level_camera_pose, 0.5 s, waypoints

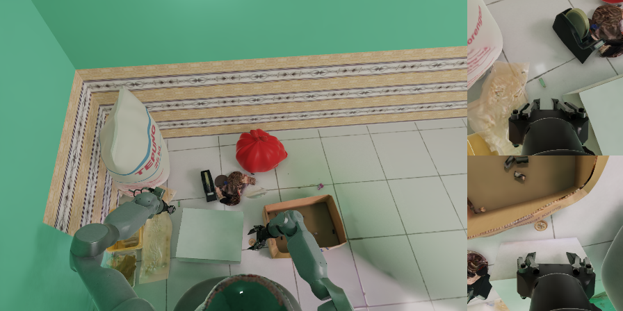R 75 1442 304, -54 84 -8, -5 -13 -99, 69. L -304 1452 468, 16 96 24, 93 -7 -36, 24. Camera 1528, 0 88 47, 100 0 0
R519861326446584492495487401069 L424863367516596524593493464024

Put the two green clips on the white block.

R524873328471596500493498400052 L427870378498598521600500508024
